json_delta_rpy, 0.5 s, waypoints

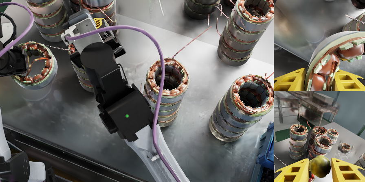R 331 170 478, 77 61 -18, 63 -72 30, 25. L 239 367 319, 30 19 -93, 51 -86 -1, 29. Camera -14 -78 1100, 36 14 -92, 37 -93 0

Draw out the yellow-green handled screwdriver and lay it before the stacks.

{"right": {"position": {"x": -1.6, "y": -1.8, "z": 1.6}, "rotation": {"roll": -0.1, "pitch": 0.2, "yaw": 0.1}, "grip": 0.00}, "left": {"position": {"x": 0.3, "y": 0.0, "z": -0.6}, "grip": 0.00}}
